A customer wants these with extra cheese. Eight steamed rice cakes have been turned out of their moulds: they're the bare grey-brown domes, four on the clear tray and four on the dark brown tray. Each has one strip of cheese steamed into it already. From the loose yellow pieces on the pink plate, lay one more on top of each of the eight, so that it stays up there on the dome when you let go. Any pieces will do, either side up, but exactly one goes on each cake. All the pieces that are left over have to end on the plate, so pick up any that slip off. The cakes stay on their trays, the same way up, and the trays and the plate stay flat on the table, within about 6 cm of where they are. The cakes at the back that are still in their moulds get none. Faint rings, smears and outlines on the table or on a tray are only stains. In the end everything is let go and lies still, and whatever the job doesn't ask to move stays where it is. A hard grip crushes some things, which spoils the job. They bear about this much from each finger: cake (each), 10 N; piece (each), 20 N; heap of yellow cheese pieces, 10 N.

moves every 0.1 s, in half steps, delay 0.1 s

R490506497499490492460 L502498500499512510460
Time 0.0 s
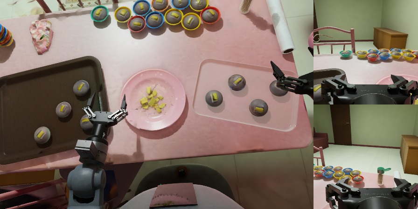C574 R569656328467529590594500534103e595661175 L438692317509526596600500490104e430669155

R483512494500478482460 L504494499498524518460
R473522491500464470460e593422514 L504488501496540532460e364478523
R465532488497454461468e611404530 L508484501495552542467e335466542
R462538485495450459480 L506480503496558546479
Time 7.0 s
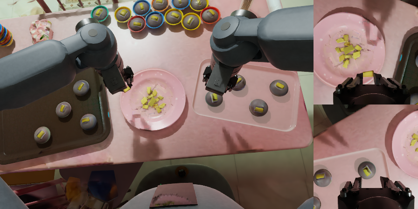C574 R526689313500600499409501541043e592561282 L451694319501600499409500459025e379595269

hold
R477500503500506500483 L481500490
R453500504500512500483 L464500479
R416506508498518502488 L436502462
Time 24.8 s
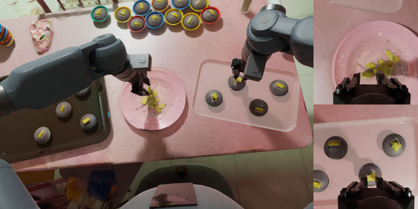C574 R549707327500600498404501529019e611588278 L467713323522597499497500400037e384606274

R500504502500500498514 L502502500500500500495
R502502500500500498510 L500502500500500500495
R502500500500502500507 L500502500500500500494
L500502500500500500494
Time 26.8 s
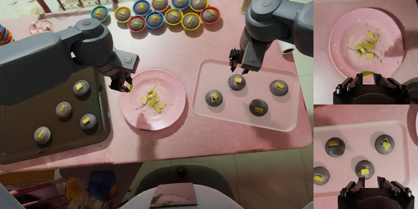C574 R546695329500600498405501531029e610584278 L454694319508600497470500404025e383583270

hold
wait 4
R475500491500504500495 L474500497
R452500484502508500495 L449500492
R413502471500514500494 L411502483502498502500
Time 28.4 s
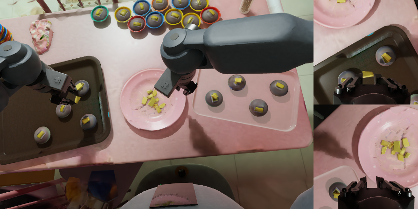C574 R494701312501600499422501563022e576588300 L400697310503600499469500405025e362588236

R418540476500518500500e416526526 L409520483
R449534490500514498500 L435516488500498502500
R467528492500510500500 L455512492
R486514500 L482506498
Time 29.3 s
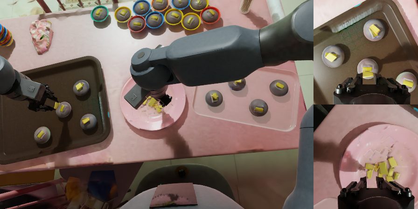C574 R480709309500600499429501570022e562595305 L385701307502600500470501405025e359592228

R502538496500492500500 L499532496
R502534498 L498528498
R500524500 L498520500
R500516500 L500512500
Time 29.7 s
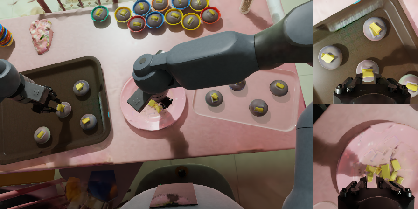C574 R481716308500600499426501568022e561598305 L385707307503600499470500405025e359593229

R500506502500498500495 L500504500500500500514
R502504502500500500495 L500502500500500500510
R500502502500500500494 L500502500500500500507
R502502502500500500494e496492499
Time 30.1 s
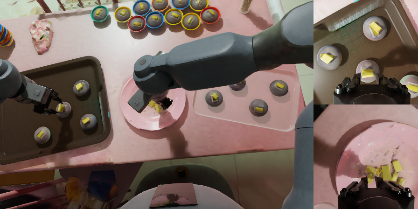C574 R481717308500600499426501567017e560599305 L385707307502600499470500405035e359593229

R502500500500500500494
R502500502502500500494
R500500500500500500495
hold
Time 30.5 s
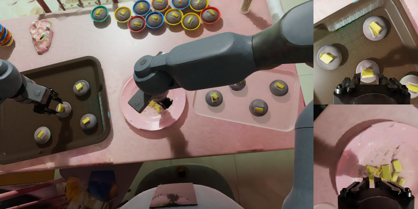C574 R481717308500600499426501567012e560598305 L385707307503600499470500405035e359593229

hold
hold
R502496502500500500507 L500490500
R505494505 L500482500
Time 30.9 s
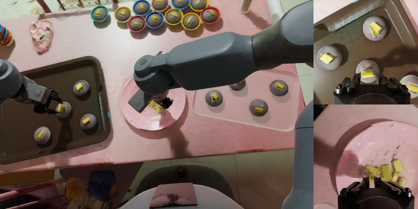C574 R481717308500600499426501567012e560597305 L385707307502600499470500405035e359593229

R507480507 L499458506
R509468505 L499438510
R530432518 L502438514
R551404529 L503448510
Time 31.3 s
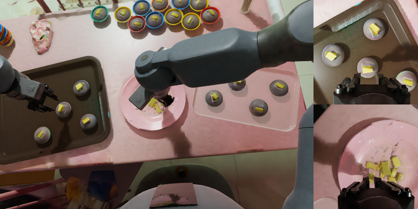C574 R484710309501600498426502567012e564592304 L384697308502600499470500405035e359592228

R554406539 L501472504
R547426530e546434474 L501488504
R528462516e522458485
R511486507
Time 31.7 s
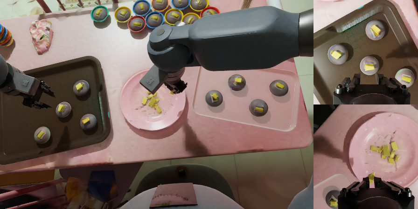C574 R493695316500600499426500567012e573582300 L385694309502600500470500405035e359591227

R502502496
hold
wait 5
R523500497 L529500498500506500495
R543500491 L557500497500512500495
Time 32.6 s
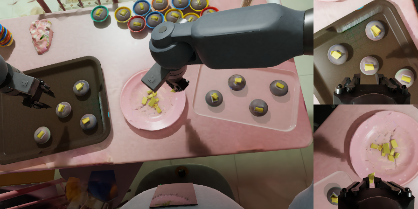C574 R495695315500600499426501567012e576580298 L386694308502600499469500405034e359591228

R578500488 L603502495500524500494
R599500482 L632504492500530500494
R609502480 L648506490500532500494
R606502477e584478442 L646508490500532502495
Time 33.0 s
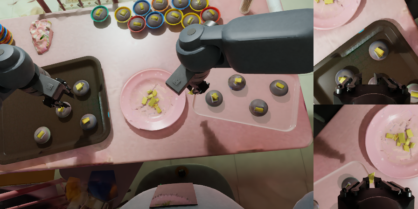C574 R514695312500600499426501567012e590578291 L410694308502600499453501412026e363587238

R605502479e583482436 L645512488500534502500
R609502482 L643514488500534500500e547502595
R609506480 L641518487500532500500e554512598
R606508477 L641522487500530500500
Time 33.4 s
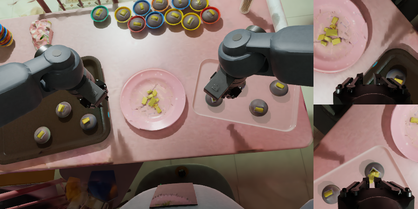C574 R536696309500600499426501567012e608577277 L439696307501600499434500425024e373585257

R605512479 L642528490500532500500
R605514479 L638532489498532500500
R593514481 L618536493500528500500
R578514486 L601538497500522500500e574542568
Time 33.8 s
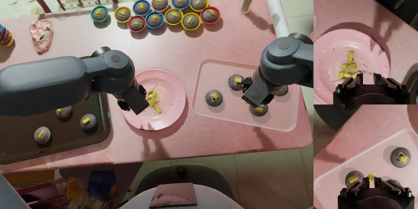C574 R557699304500600499426501567012e621581261 L466702305501600499419500442024e388588276

R555512493 L569534499500516500500e553542545
R537510495 L545528498500510500500
R518504500 L520514503
R508500501 L508506501
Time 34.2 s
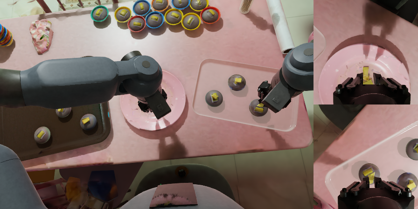C574 R565702302500600498426501567012e627584252 L476707304501600498414500449024e397593284

R501498504 L502502502
R501498504
R501500504
hold
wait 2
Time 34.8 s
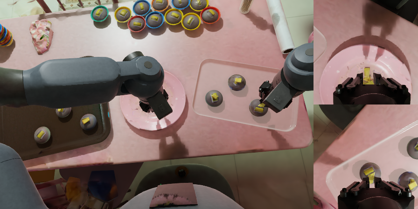C574 R565701303500600499426501567012e627584253 L477707304501600499414500448024e398594284

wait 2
R498512500 L497518506500504500500
R498524500 L497534510500508500500
R500528498 L496540503498506502500
R502526498 L498534502500504502500
R502518498 L498524500
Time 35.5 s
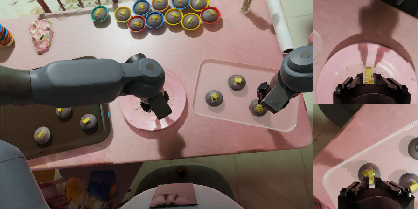C574 R565706303500600499426501567012e626585254 L477714306500600499412500452024e399596285

R502512498 L498516498
R502506498500500500514 L498506500498500500495
R502504498500500500510 L498502500498500500495
R500502498500500500507 L498500500500500500494
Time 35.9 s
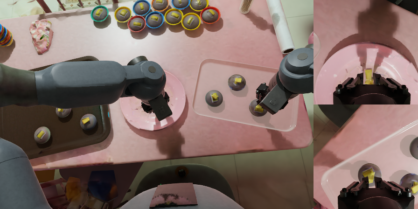C574 R565707304500600499426501567022e625585255 L477715306500600499412500453020e400597286

L498500500500500500494
L498500500500500500494
L498500500500500500494
L498500500500500500494
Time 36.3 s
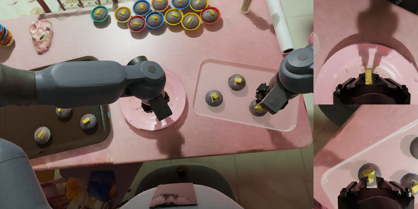C574 R565707303500600499426501567022e625585255 L477715305500600499412500453013e400597286

hold
hold
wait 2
R500494500 L496486503500500500507
R500488500 L491472505
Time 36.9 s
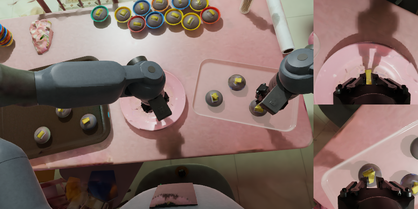C574 R565707303500600499426501567022e626585255 L476715305500600499412500453012e398596285

R498472504 L463446520500486500500
R495460507 L439428533500472500500
R490454515 L421426549502464500500e432476447
R488456519 L417434550502466500500e438482446
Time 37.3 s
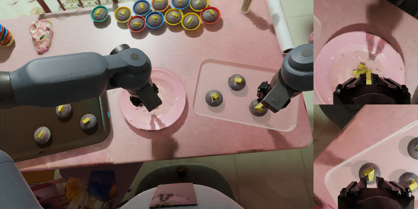C574 R565701304500600499426501567022e626584254 L465702311500600499420499440012e390591278

R488462517 L426446543500464498500
R492466513 L441452539500464498500
R497480508 L467474520500480500500
R497492506 L491490509
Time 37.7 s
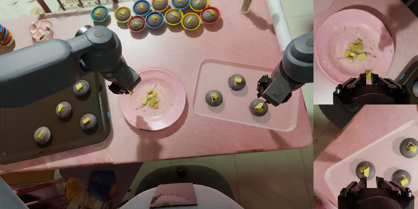C574 R563695306500600499426501567022e625582254 L452694318501600499435500424012e382589271

hold
hold
R473498503500498500505 L479498489
R447498505500496500505 L456498480498500498500
R406498508500490500500 L417500467495500495500
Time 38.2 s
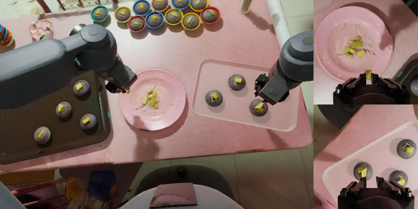C574 R558695307500600499425501566026e621580260 L448693316502600499435500424012e378589265

R380502509500488500500 L397502457495500495500
R370504512500486500500 L387502453495498495500
R370506512500488500500 L391502450493500493500
R369506514500488500500 L389504454495498493500
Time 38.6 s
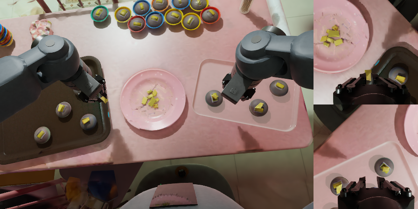C574 R532695309500600499420501560026e605576279 L426694307506600494435500424012e366591247

R369506514500488500500 L389504456495498493500
R369510514500488500500 L389504454495500493500
R369512514500488500500 L386506457495498495500
R369516516500490500500 L387508455495496495500
